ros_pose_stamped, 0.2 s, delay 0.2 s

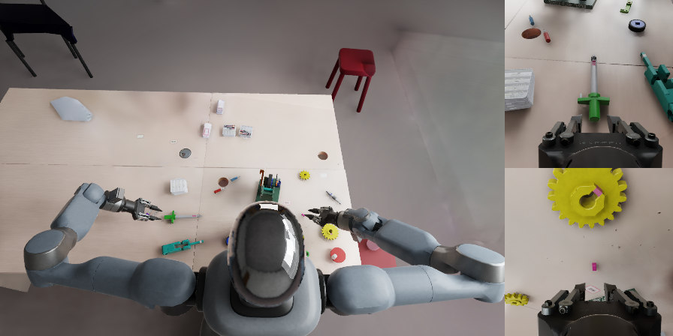R 386 -223 50, 44 56 -70, -76 64 4, 27. L 364 428 45, 6 -67 -74, -100 -8 0, 37. Camera -116 27 1247, 52 0 -85, 2 -100 1
right_pose: {position: {x: 0.3857, y: -0.2234, z: 0.0502}, orientation: {x: -0.382, y: 0.839, z: 0.181, w: 0.343}}
right_gripper: {position: 0.0265}
left_pose: {position: {x: 0.3643, y: 0.4275, z: 0.0451}, orientation: {x: 0.686, y: -0.631, z: 0.267, w: 0.244}}
left_gripper: {position: 0.0369}

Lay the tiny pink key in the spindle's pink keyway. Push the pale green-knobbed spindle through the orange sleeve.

right_pose: {position: {x: 0.3785, y: -0.2282, z: 0.0491}, orientation: {x: -0.396, y: 0.836, z: 0.162, w: 0.343}}
right_gripper: {position: 0.0249}
left_pose: {position: {x: 0.3644, y: 0.4276, z: 0.0451}, orientation: {x: 0.685, y: -0.632, z: 0.268, w: 0.244}}
left_gripper: {position: 0.0361}
